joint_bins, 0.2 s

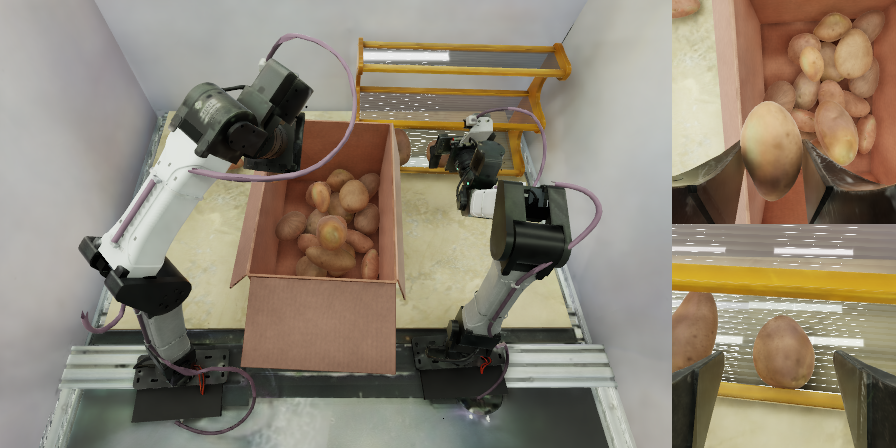R joints -12 106 48 47 -13 0, 499 -366 117, 98 3 -19, 3 -100 -4, 88. L joints -48 109 140 -88 -25 -31, 303 57 329, 63 -8 -77, -16 -99 -3, 42. Camera -122 -17 859, 48 -4 -88, -6 -100 1

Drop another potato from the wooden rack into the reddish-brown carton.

129 128 127 130 130 128 255 128 131 133 125 127 127 0
